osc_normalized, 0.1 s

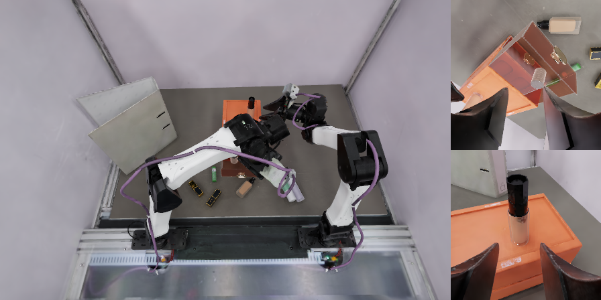R 442 -100 203, 36 93 0, 93 -36 -1, 48. L 213 -46 234, 11 -26 -96, -67 70 -26, 41. Camera -155 30 924, 51 3 -86, -1 -100 -4

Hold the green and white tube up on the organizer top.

[0.000, 0.000, 0.000, 0.000, 0.000, 0.000, -0.17, -0.026, -0.044, -0.042, 0.002, -0.009, -0.041, 0.04]
